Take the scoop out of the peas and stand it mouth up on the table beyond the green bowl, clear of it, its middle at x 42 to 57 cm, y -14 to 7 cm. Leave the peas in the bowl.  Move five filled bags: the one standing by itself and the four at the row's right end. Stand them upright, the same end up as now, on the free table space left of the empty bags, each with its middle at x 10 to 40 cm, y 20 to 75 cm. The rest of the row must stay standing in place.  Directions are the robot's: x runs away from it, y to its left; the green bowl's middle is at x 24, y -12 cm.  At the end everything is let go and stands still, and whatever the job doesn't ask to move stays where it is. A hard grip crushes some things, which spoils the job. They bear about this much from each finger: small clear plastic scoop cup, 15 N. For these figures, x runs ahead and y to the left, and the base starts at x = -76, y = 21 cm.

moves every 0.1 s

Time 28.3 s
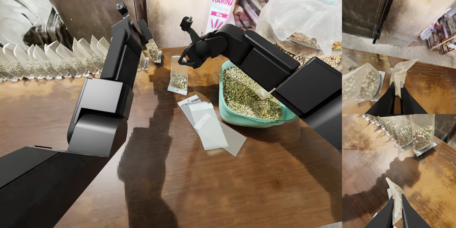C561 R507599359437572530554512583010e594565291 L472598392515564575589459518007e448586284

L498495500
L498497500
hold
hold
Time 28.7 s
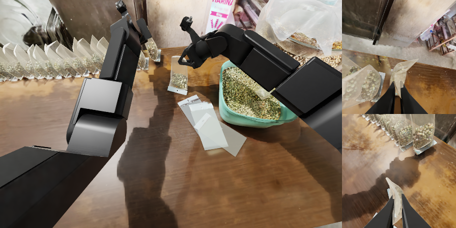C561 R507599359437572530554512583010e594565291 L471597392514564576589459517007e448587283

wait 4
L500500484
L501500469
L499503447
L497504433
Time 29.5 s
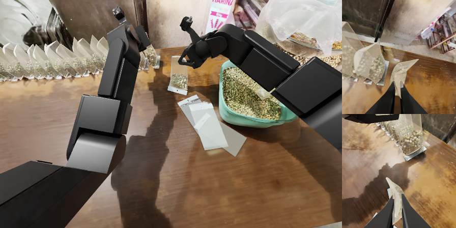C561 R507599359437572530554512583010e594565291 L471598378514565575590460519007e446594273

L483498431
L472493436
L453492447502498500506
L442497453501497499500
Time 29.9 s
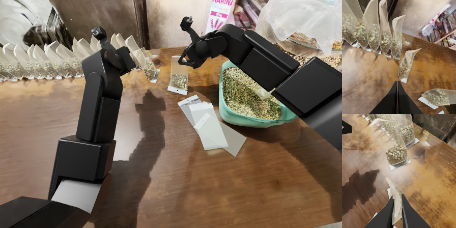C561 R507599359437572530554512583009e594565291 L459597354514564576590459517001e437603254

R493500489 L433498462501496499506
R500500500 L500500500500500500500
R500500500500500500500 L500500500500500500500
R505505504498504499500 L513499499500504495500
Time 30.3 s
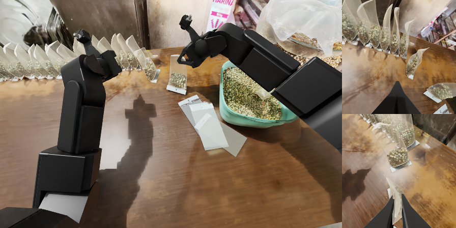C560 R507597359437571531554512583009e595565291 L453595350516562577589458515000e432604248

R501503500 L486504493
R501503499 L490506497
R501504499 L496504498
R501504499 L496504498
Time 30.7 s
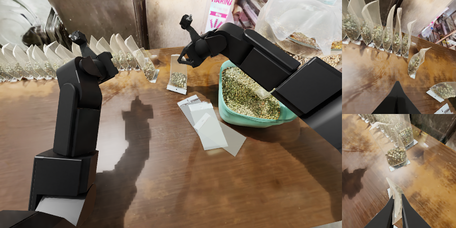C561 R507597359437571532555512583009e594565291 L450596349515562577590459516000e429603247

R500502500 L503503505498503500530
L511501512498508500530
L518499520497511500519
L520496526498513501500
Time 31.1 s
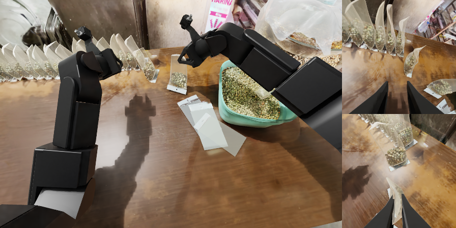C561 R507597359437571532555512583009e594565291 L455595353524563574591459506028e429602250

L518497521498511501500
L510502514497506502500
L506504508498504501500
L504503505
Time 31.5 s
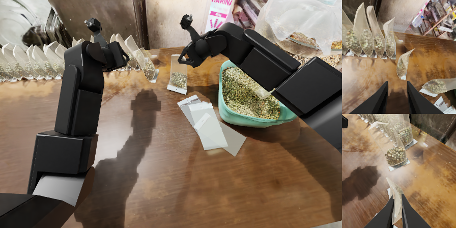C561 R507597359438571532555512582009e594565291 L459594357529564571592460499028e428599256

L501502503
L501502502
L501501502
L501500502
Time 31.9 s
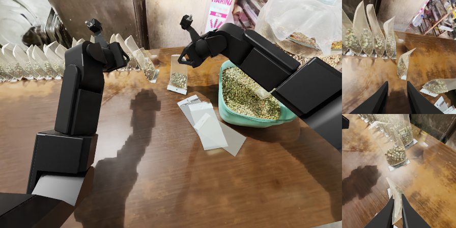C561 R507598359438571532555512582009e594565291 L459595357529565571592460499028e427599256

L501499502
hold
hold
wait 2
L508504507500499499500
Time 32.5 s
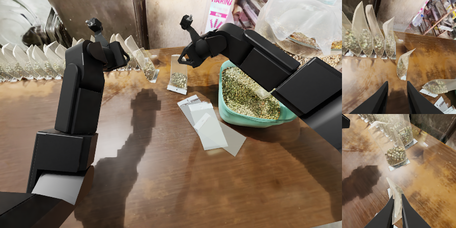C561 R507598359438571532555512582009e594565291 L459595358529565571592460499028e428599257

L515509515501498499500
L518512518
L520514517
L513514516
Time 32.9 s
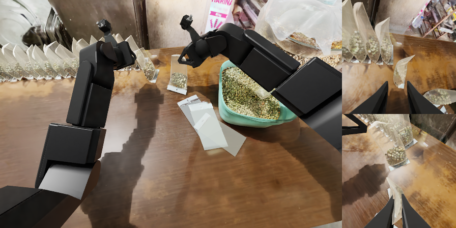C561 R507598359438571532555512582009e594565291 L464599365528564572592460500028e431598261

L510515516
L510513513
L511512511
L509506506500500499495
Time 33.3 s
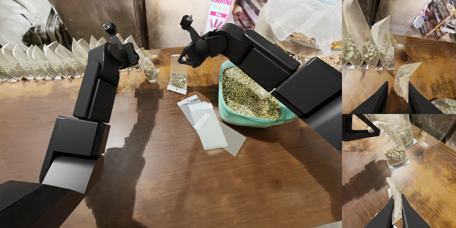C561 R507598359438571532555512582009e594565291 L465604370527564572592460500028e433597264

L507502502500500499495
L507500500500500499493
L507500500500500499493
L507500500500500499493
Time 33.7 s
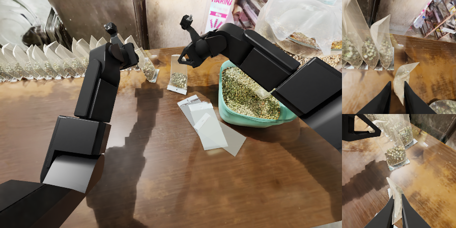C561 R507598359438571532555512582009e594565291 L465604370528564572592460500018e433597264

L507499500500500499493
L504499500500500499493
L501500500500500500495
L500500500500500500495
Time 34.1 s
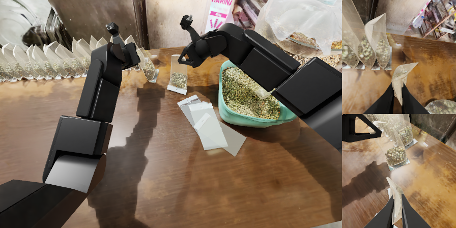C561 R507598359438571532555512582009e594565291 L467604370529564572591459500008e434597264

L500500500500500500495
L500500500500500500495
L500500500500500500495
L500500500500500500495
L501492499500500500506
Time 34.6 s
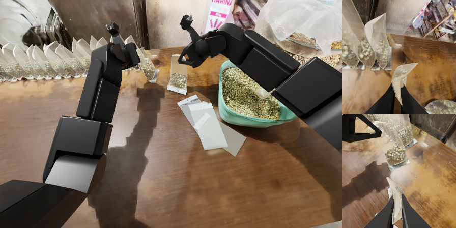C561 R507598359438571532555512582009e594565291 L467604370528564572591459500007e434597265

L503485499
L504480500
L505477500
L505479502503501500500
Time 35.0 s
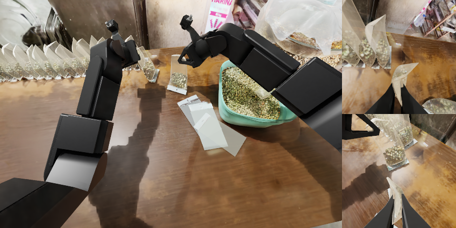C561 R507598359438571532555512582009e594565291 L467602370528566570591459502007e435597266

L504484502503501500500
L503489501
L503490500
L503490500
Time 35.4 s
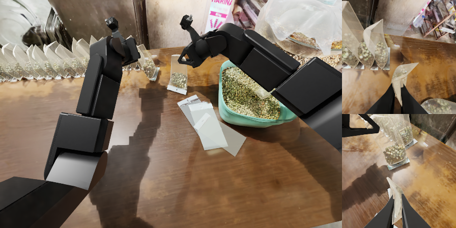C561 R507598359438571532555512582009e594565291 L467600370528565571591459501007e435597266

L502492500
L501495501
L500496501
L500498500
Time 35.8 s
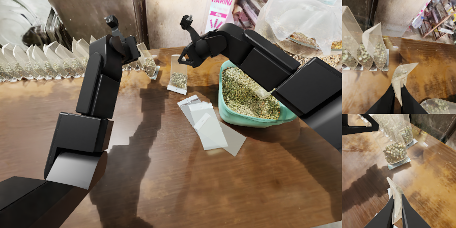C561 R507598359438571532555512582009e594565291 L468598370528564571591459500007e435596266

hold
hold
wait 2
L489500493500498500500
L477500485
